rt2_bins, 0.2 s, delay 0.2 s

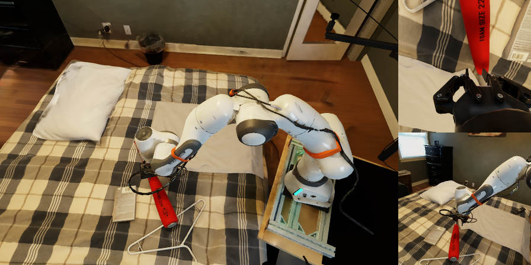R 656 211 78, 0 -1 -100, 79 62 -1, 41. Camera 231 620 1187, 24 -53 -81, -91 -42 0

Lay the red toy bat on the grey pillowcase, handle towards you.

0 125 137 129 129 128 135 1
